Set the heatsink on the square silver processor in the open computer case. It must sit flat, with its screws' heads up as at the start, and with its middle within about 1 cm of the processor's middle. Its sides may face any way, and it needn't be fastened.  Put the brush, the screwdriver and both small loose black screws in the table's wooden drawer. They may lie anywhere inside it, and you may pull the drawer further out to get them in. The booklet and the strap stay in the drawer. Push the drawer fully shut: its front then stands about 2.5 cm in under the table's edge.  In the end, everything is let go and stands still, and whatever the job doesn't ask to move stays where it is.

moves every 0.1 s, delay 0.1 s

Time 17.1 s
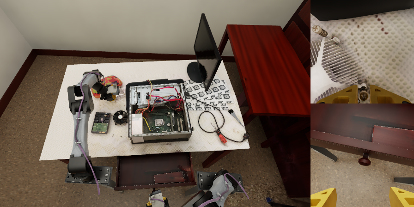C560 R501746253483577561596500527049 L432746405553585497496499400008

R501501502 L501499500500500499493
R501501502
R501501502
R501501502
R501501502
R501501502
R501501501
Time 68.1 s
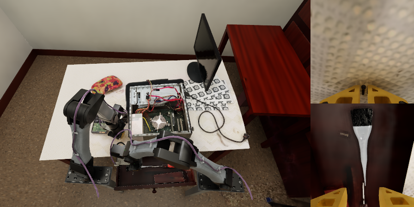C560 R475746297501600499496501600028 L448754340512599492544502590003

hold
hold
L500500502
L500500502
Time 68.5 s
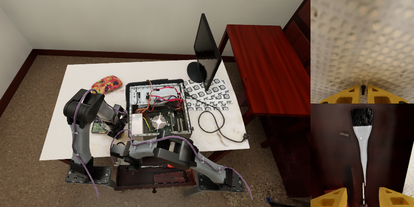C560 R475746297501600500496500600028 L447754339511599491544503590003

L500500502
L501500502
L501500502
L500500502
L500500502
L500500502
L501500502
L501500502
L501500502
L500500502
L500500502
L500500502
R501497497501503501500 L497490499
R502496495501506503500 L493479497
R505496491501510505506 L490466492
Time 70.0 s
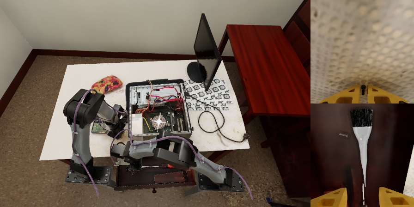C560 R475747297500600500497500600028 L447754339511599491544503590003

R508496486501512506506 L488453488502501500500
R504490485502513508500 L488452485501502500500
R496484485503514512505 L494455477501507502500
R492482485504516514505 L498459470500511504500
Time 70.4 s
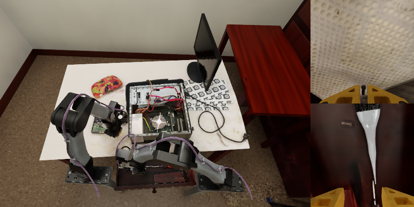C560 R481752293501600499506501600034 L445742339511599496546499589003

R493483488504516514500 L501465467499512504500
R496487485505518514505 L509470466500516505500
R498489484505520515505 L514476464501518506500
R499490481506522516507 L517484459502519507500
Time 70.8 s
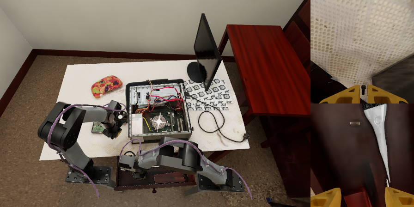C560 R483752287494600502520499598041 L447731333507600497557498582003

R497490481507524517505 L516490459503518507500
R495489482507525518506 L513499460503515506500
R495488483508526519500 L511505462504511505500
R496486484508526519505 L510511464504507504500
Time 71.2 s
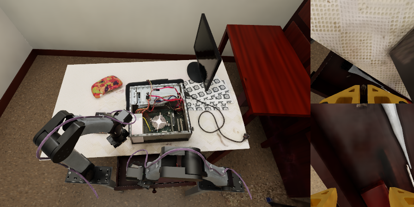C560 R488755280489599508535496594048 L454729322500600499574501567003

R497486485508526518500 L512513469506505502500
R497485485509527518500 L514516474507503499500
R498485486509527518500 L514519476507502498500
R501484486510527517500 L512523475505501498500
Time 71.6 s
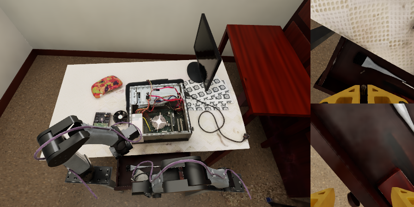C560 R491756272482596520556494583053 L457735308494600501584505554003

R504485487510527516500 L512524474505500498500
R507486488511527515500 L513525475505500498500
R511488490511528514500 L514525475505500497500
R515491491512528512500 L513527477505500497500
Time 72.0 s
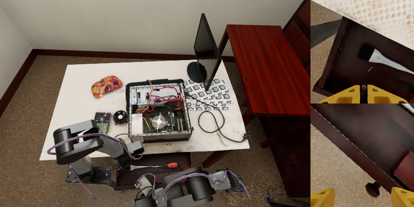C560 R492755264476592531572496569053 L459743298490599504588507547003

R519494493513528510500 L511529478505501496500
R520497494513527508500 L508532482506502496500
R521498497514526507500 L506532486506502496500
R519496504512521505500 L506522493505500495500
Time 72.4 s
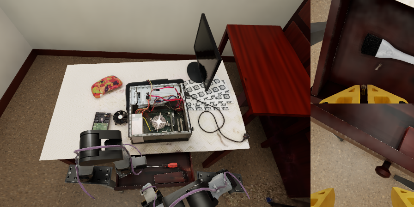C560 R494755256475587543586499552053 L460753290488599508591508540003

R518496507512518504500 L506519497504501494500
R518496509511516503500 L506517499504501494500
R516497507511513502500 L501518498503503496500
R515497507511511501500 L500515498503503497500
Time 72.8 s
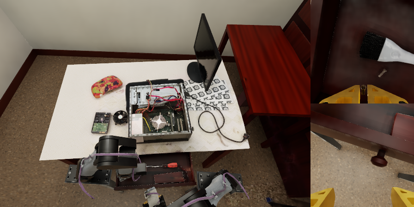C560 R496756254479584550593501538053 L461760288490599512593505537003

R514496509510508500500 L502511499503502496500
R512496510510507500500 L503509500502502496500
R512496511510505499500 L502507500502502497500
R511497510509504499500 L502507501502502497500
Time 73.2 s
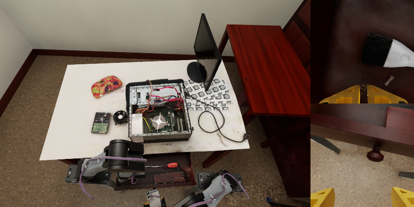C560 R498758253482582554596502529053 L459765287490599514594505533003

R511496510509503499500 L501507500502502497500
R511496510509503499500 L501507500502503498500
R510495510509502498500 L503504500501502498500
R509494510509501498500 L504501500501502497500
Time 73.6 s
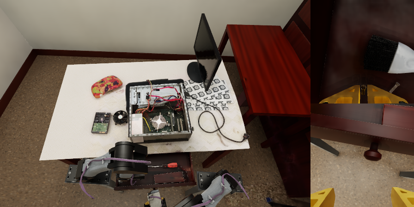C560 R499760253483581556597503525053 L459768287491598515595504532003

R509492510508501498500 L503498501501501497500
R509492510508500498500 L500498500
R509492510508500498500 L498498500
R509492510508500498500 L497498500
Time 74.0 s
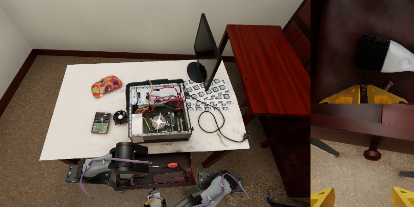C560 R499760253484581557597503524053 L461769288493598516595501531003

R508493509507500498500 L496498500
R506495507505500498500 L496498500
R504497505503500498500 L498498500
R503498502
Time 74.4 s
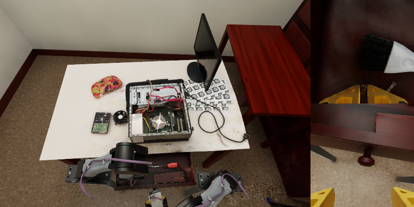C560 R500758255485578561597500524053 L460769288493598516595502531003

L502499500
L502499500
L502499500
hold
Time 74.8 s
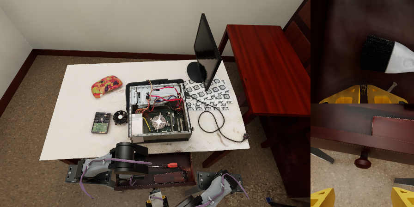C560 R501758256486577562597498524053 L460769288493598516595502531003

hold
hold
L502499500
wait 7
R498510505 L499500500500500501515
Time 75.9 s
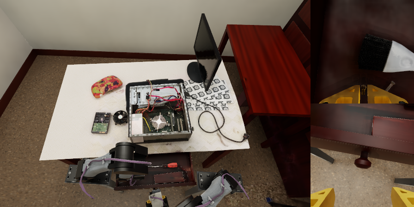C560 R501758256486577562597498524053 L460768288494598516595501531003

R497520511 L499499500500500501515
R496531518 L500499500500500501509
R496539524 L499498500
R495536527 L498487500
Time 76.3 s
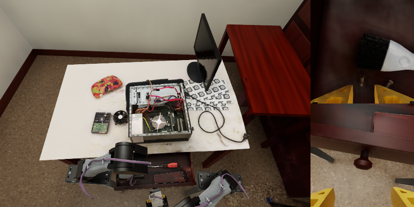C560 R501763257486577562597498524053 L461768288494598517595500531017

R494530526 L497476501
R494520521 L495464505
R495512517501497502500 L491460508500500503500
R496508515501497501500 L485463510500500506500
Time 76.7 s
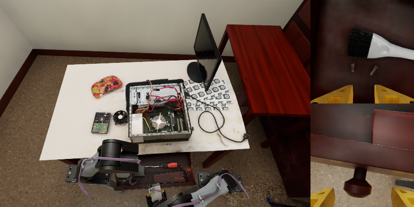C560 R500771264487578561597498523053 L464759288499599517595496530017

R497506515502498501500 L481466516499500508500
R499506518 L478467520499500509500
R501506520503499500500 L480467522499501509500
R502505526506500500500 L481468524499502509500
